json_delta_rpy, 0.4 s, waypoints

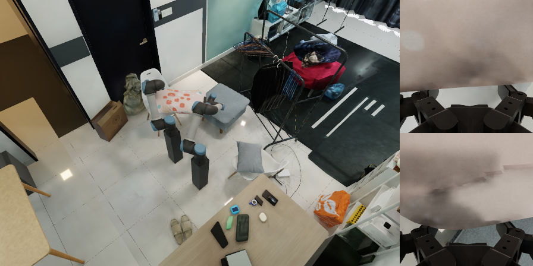R 598 305 553, -4 36 -93, 69 68 23, 82. L 163 854 569, 11 -11 -99, -66 -75 1, 85. Camera -817 -1176 2728, 39 45 -80, 75 -66 0

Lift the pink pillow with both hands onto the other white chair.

{"right": {"position": {"x": -12.5, "y": 26.0, "z": 3.4}, "rotation": {"roll": 0.0, "pitch": -0.1, "yaw": 2.0}}, "left": {"position": {"x": -24.7, "y": 8.2, "z": 4.4}, "rotation": {"roll": -0.1, "pitch": -0.6, "yaw": 1.4}, "grip": 0.99}}
